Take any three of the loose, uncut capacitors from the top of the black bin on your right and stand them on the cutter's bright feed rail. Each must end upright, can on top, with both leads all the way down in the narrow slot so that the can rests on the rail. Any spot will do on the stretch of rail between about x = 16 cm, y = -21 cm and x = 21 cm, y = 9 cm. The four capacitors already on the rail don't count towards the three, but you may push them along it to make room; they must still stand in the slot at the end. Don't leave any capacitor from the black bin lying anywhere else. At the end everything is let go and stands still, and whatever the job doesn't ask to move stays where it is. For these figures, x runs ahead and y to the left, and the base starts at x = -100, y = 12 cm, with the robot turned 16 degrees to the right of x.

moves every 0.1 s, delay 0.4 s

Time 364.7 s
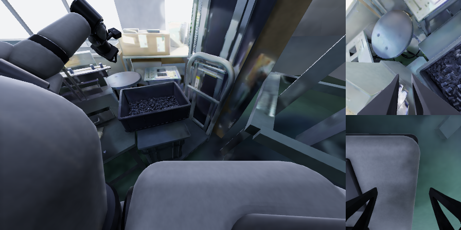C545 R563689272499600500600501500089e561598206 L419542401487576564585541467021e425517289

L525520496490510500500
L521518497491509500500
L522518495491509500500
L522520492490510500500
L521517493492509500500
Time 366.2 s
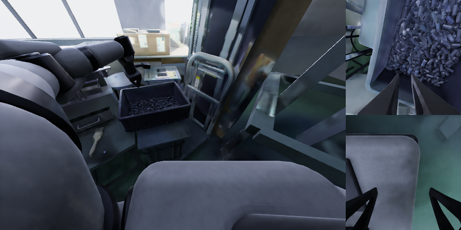C545 R563689272499600500600501500089e561598206 L445574389507598518558510420021e434515295

L506527481493511506500
L505526482493510506500
L500528484494510507500
L499528486496510508500
L500528487496510507500
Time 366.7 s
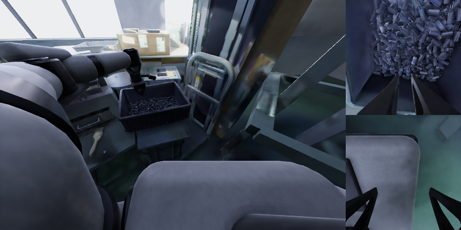C545 R563689272499600500600501500089e561598206 L450585380501600503544502410021e435517295

L501517492497506504500
L501513497499505504500
L501514499500505504500
L500515499500505504500
L501514499500504503500
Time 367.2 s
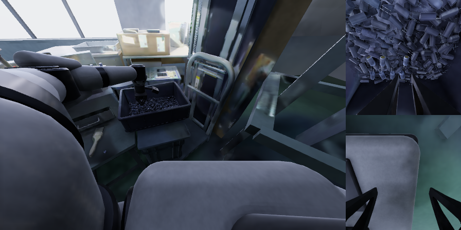C545 R563689272499600500600501500089e561598206 L449598373489599494530498405021e435520295

L500511499500503503500
L500509499501503502500
L500509499501503502500
L499510499500503503500
L500510498500503503500
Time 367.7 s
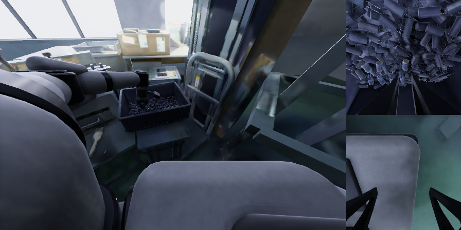C545 R563689272499600500600501500089e561598206 L449603372482598494524499403021e436522296

L502507499
L501504500
L501502501
L502502500
L502502500
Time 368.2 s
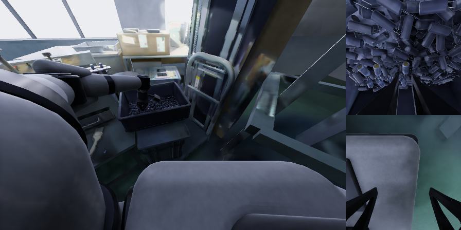C545 R563689272499600500600501500089e561598206 L448607372478597495521500402021e436523296

L502502500
hold
hold
hold
hold
hold
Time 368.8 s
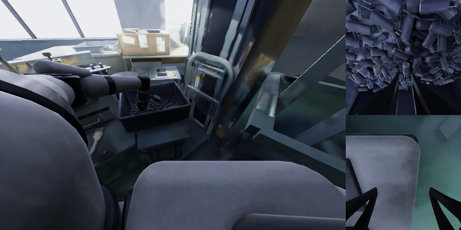C545 R563689272499600500600501500089e561598206 L447607372478597496520501402021e436524296

L502509499
L503517499499501499500
L502519498
L499514499
L497506501
L498505501
L498505500500499500478
L499504499500499500478
L499503499500499500489
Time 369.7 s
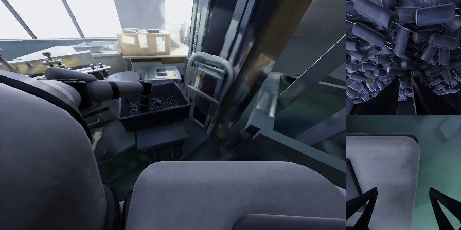C545 R563689272499600500600501500089e561598206 L449614371478597495518499402021e437527297

L499503498499499499489
L499503498499499499489
L499496498
L498488498
L499471499
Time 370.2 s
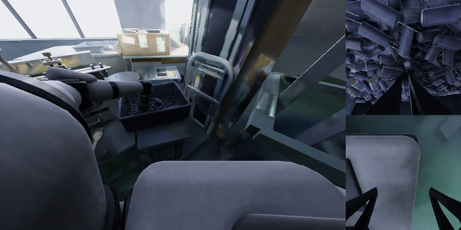C545 R563689272499600500600501500089e561598206 L449614372478597496518500402012e437527297

L499456501
L497463505
L496481504
L498496499
L499498498
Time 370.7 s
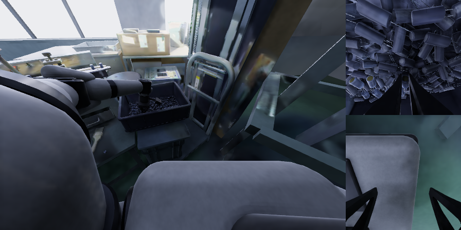C545 R563689272499600500600501500089e561598206 L449610370479598494518498402012e436525297

L498498498
L498498499
L499498500
hold
hold
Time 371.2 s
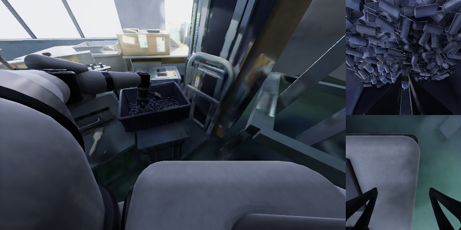C545 R563689272499600500600501500089e561598206 L449603372479598496518500402012e436521295

hold
L509493498500496497490
L517487495500491494490
L523480504502487491490
L524475514504484489490
L519472525508485489490
L515471531510487490490
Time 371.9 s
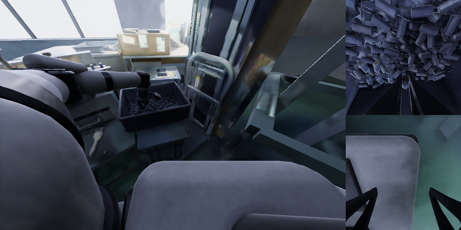C545 R563689272499600500600501500089e561598206 L451602370481598493523498403011e436520295

L503466537513487492490
L495466537514487493490
L488464536516487495490
L483463535516487497490
L478463532516488499490
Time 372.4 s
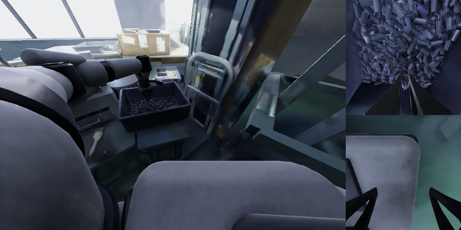C545 R563689272499600500600501500089e561598206 L459588379500600502547502412012e437519297

L474462530516488500490
L470460526516487501490
L466460523516486501490
L464460519516487502490
L461461515516487502490
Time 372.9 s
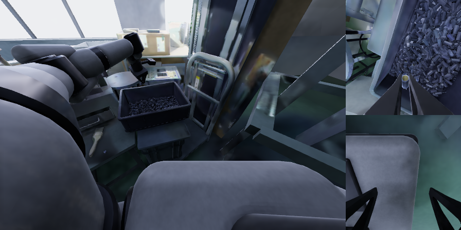C545 R563689272499600500600501500089e561598206 L452568397503595531566521427012e438517298

L457463509515486501490
L457464506515486501490
L457463502516486501490
L457464498516486501490
L453467492515486500490
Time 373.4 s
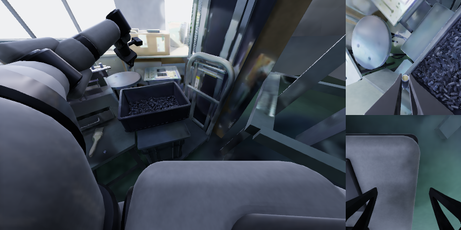C545 R563689272499600500600501500089e561598206 L435546407492582556579540453012e436516297

L454469489515487499490
L452470484516487499490
L452472480516487499490
L459481479513490499490
L467488480510492498490
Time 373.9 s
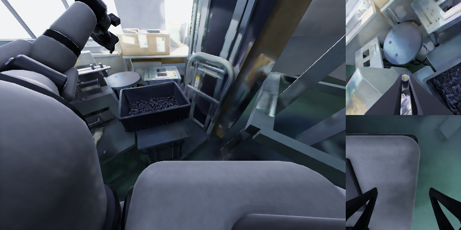C545 R563689272499600500600501500089e561598206 L415525407477564574586548485012e429519294

L471490482509493498490
L478493487506495499490
L479493484506495499490
L477489480509495498490
L470488475510493498490
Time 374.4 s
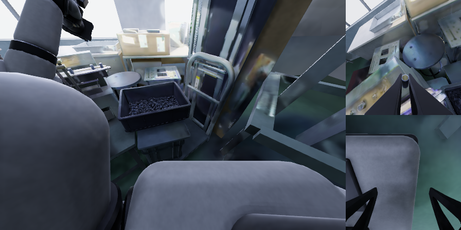C545 R563689272499600500600501500089e561598206 L396511397466545583588545512012e421528288

L479495483507495499490
L482498483506496498490
L480496477508496497490
L473492471510495496490
L482498481506497497490
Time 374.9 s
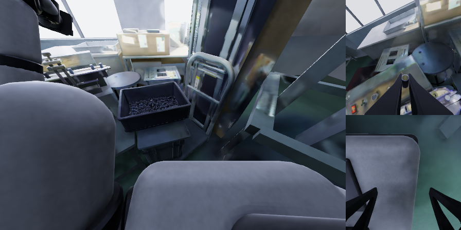C545 R563689272499600500600501500089e561598206 L385504388460534585588539526012e417535284

L484503481506497497490
L483501475508497497490
L478500469509497495490
L487504481506499496490
L488508480506499496490
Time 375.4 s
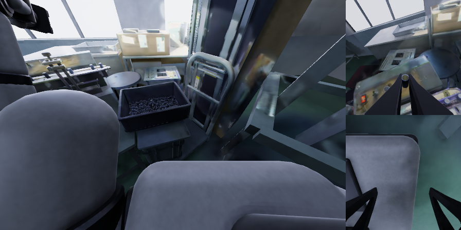C545 R563689272499600500600501500089e561598206 L375501377456524587588531536012e416543281

L486510474507499495490
L480512468507498494490e501523486
L488511480505499496490e500515489
L488517482503498496490
L487522478503497495490
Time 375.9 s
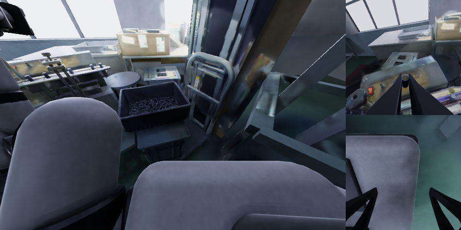C545 R563689272499600500600501500089e561598206 L368500364455515588588520542012e416552277

L483528474504496493490
L490524485502498494490
L491528495499497495490
L490532499498496495490
L487537499498495494490
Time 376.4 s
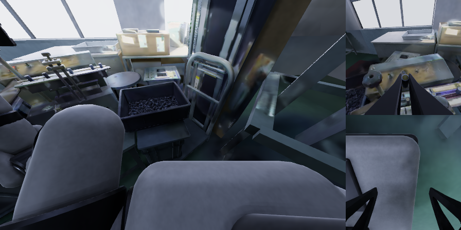C545 R563689272499600500600501500089e561598206 L361506352453511587588509547012e417561272

L487530498498495495490
L489523502498495497490
L490520505497495498490
L491519506498495497490
L491514503498495498490
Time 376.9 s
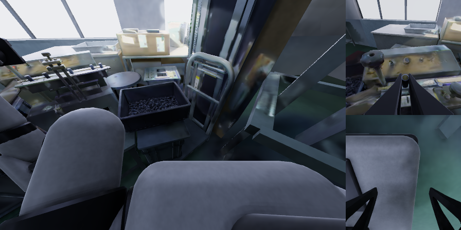C545 R563689272499600500600501500089e561598206 L357519350451517585587501550012e420568271

L493509503499497499490
L494507502500497499490
L494507501500497499490
L495508502499497499490
L493507502499497499490
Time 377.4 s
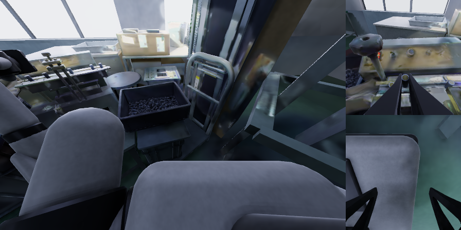C545 R563689272499600500600501500089e561598206 L354527353447523582584500554012e422570272

L494506502499497499490
L495504500
L496502499
L496501498
L496501498
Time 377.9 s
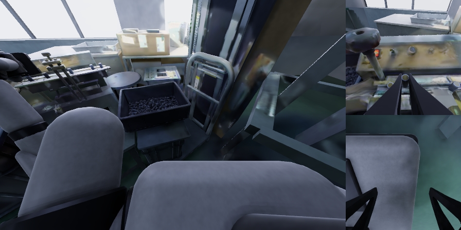C545 R563689272499600500600501500089e561598206 L353530355445525580583500556012e423570273

L497501498
L497501498
L497501499
L498501499
hold
hold
